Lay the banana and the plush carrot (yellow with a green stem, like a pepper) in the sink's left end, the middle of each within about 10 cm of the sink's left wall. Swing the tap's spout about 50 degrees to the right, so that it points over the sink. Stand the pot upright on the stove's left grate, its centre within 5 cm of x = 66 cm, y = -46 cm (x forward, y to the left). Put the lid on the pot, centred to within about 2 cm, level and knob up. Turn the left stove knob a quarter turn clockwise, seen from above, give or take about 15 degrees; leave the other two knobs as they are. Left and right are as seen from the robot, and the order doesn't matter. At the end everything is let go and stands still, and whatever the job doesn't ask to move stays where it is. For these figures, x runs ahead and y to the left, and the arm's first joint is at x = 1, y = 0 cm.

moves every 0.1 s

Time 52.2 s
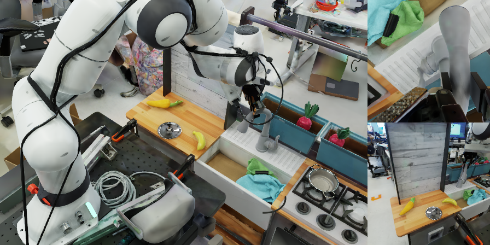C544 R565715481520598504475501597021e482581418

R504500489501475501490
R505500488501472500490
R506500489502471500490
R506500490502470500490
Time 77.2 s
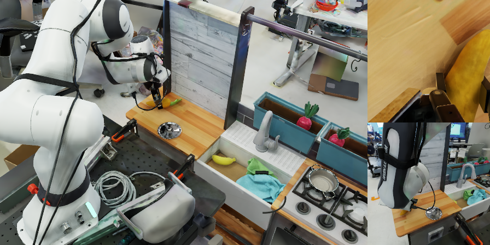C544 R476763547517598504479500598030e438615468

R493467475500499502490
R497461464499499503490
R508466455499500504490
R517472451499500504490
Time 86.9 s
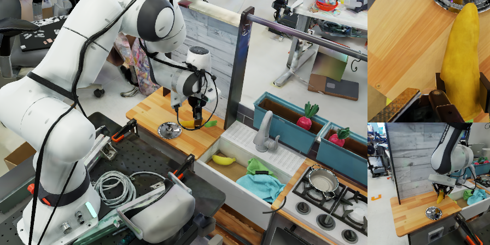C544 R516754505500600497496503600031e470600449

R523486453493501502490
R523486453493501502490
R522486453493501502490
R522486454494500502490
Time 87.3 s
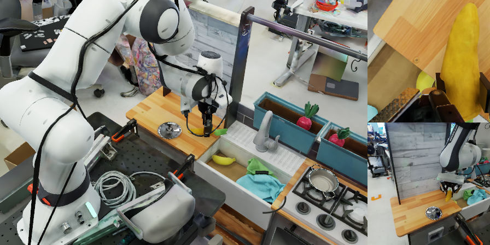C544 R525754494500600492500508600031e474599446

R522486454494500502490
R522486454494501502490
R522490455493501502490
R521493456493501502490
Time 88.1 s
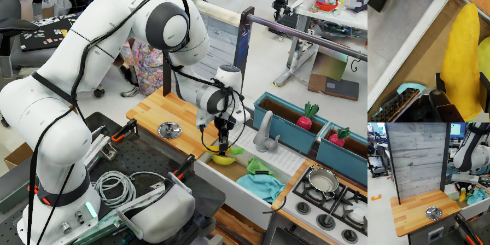C544 R538758473498599484506516599031e480602442

R505546494499497501490
R505546500
R505535502
R505530503
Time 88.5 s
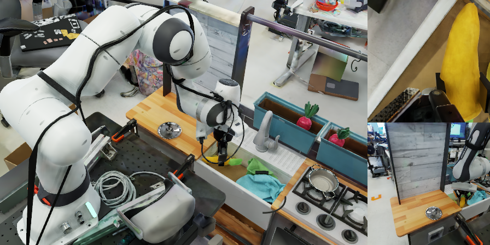C544 R537771471498599483505517598031e482612444

R506524504
R506521504
R505519503
R505514503
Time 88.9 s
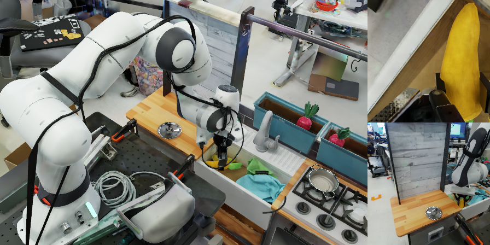C544 R538777471498598483504517598031e483619445

R504511502
R504509503
R503509502
R503509502
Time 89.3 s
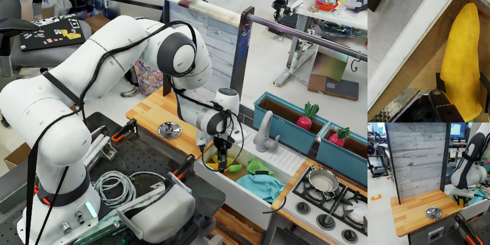C544 R538780471498598483504517598031e484622445

R503509502
R503508502
R503506502
R503503502
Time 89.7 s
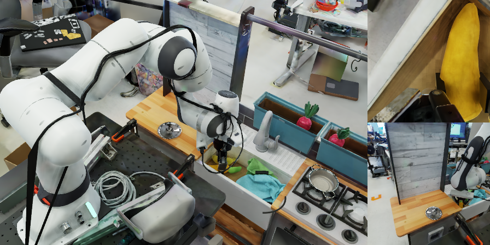C544 R538783471498598483503517598031e484624445

R503500502
R502499502
R502498502
hold
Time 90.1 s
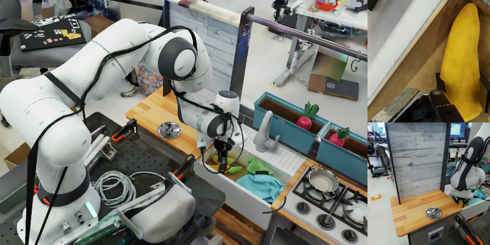C544 R539783472499599483504517598031e484625445

hold
hold
hold
hold
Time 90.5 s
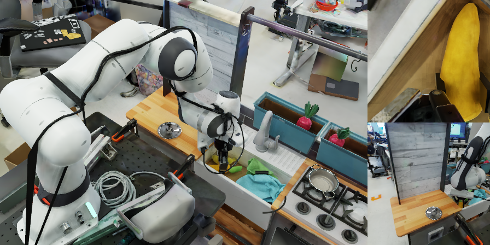C544 R539783472498599484503516599031e485625445

hold
hold
hold
hold
R499499499499501501522
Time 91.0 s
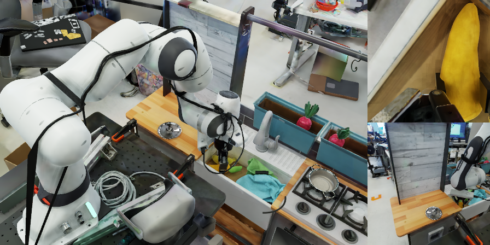C544 R539783472498599484503516599031e485625445

R499499499499501501522
R499499499499500501522
R499499499499500501515
R500484501500500500507
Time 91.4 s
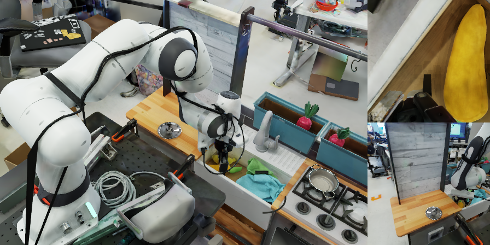C544 R539783471497599483503517599053e485624444

R500468504
R499447504
R495431501
R484427500
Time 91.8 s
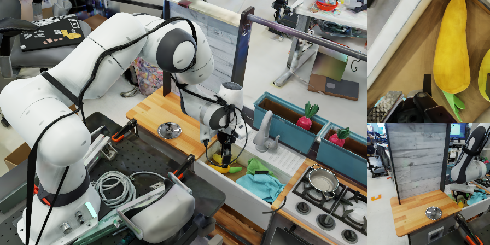C544 R542772475499599485504515599053e483616444

R475428500
R464442503499501499500
R457456506500503498500
R452471508500505497500
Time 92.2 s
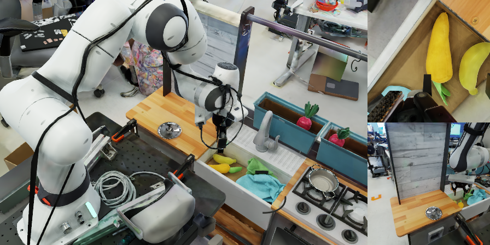C544 R534757480498599486503514599053e478602444

R452481511501507495500
R455488513501507494500
R458491514502507494500
R460491515502507493500
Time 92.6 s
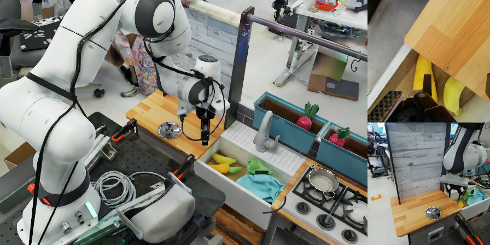C544 R521754487500599488507512599053e470597448

R462490515502507493500
R462489515502507493500
R462489516503507494500
R463489516503507494500
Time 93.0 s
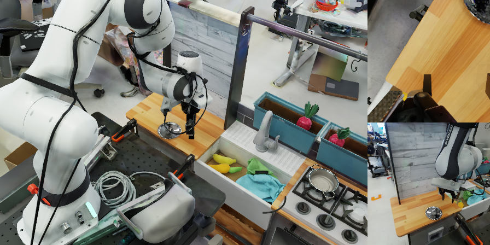C544 R508753495504599490511509599053e461595452

R464489516503507494500
R465489516503507493500
R466489515503507493500
R475490509503506494500
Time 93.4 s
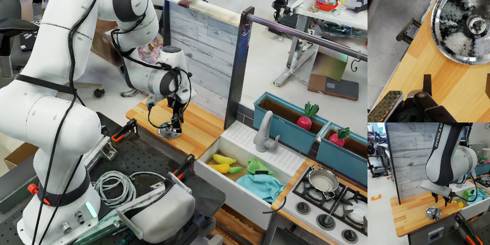C544 R497752502507599493515506599053e453594456

R479491507502505495500
R484491505502505496500
R487491504502505496500
R489491503502505496500
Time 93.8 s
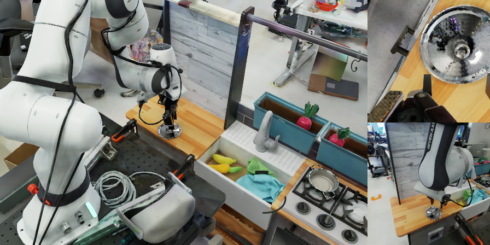C544 R491752506509599494517505598053e447594458

R492492501502505496500
R493492500502504496500
R494492499502504497500
R494493499502504497500
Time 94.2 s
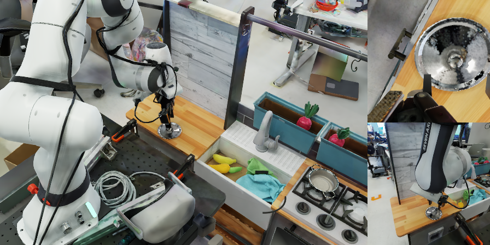C544 R488751508510599494518504598053e445593458

R494493499502504497500
R494492500502504497500
R494492499502504497500
R497493497502503497500
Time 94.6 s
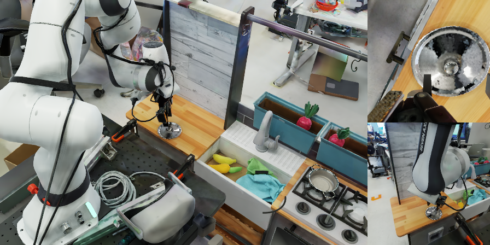C544 R486751509511599495519503598053e443593459

R499493496501503497500
R501493494501503497500
R502493494501503497500
R501494494501503498500
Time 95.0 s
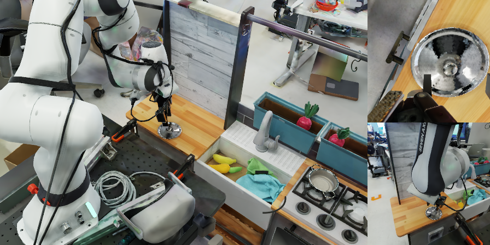C544 R486751509512599495520503598053e442593459

R501494495501503498500
R500494495501502498500
R500495497
R499497498
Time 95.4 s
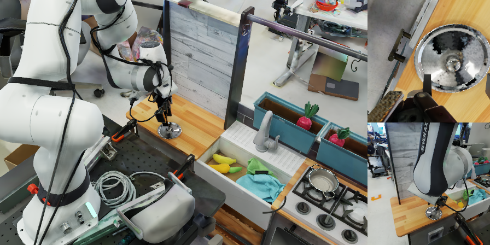C544 R486750508513599496522501598053e441592459

hold
hold
R502501501
R502501501
R501501501
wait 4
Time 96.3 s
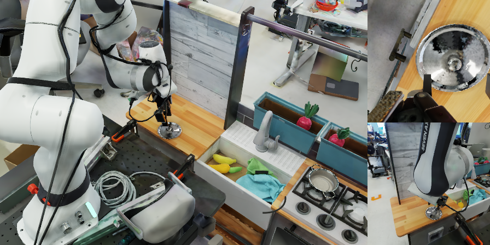C544 R486749508514599496522501598053e440592458

hold
R502511502500500500490
R503519503500500500490
R503520503500500500492
